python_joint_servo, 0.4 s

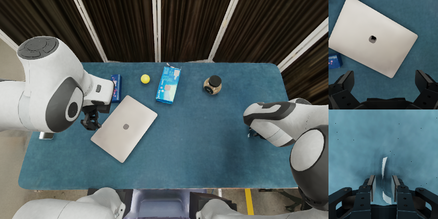R joints -7 16 -16 -147 15 162 -25, 402 -439 29, 0 1 -100, -84 -55 -1, 24. L joints 0 -40 0 -154 -1 113 44, 327 246 298, -2 -2 -100, -100 -2 2, 85. Camera 140 12 871, 37 2 -93, 10 -100 2
right.servo_j([-0.122, 0.282, -0.273, -2.562, 0.269, 2.821, -0.441])
right.gripper.move(0.024)
left.servo_j([-0.003, -0.693, 0.008, -2.691, -0.017, 1.974, 0.775])
left.gripper.move(0.085)

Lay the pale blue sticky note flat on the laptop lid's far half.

right.servo_j([-0.123, 0.284, -0.270, -2.562, 0.269, 2.826, -0.440])
right.gripper.move(0.000)
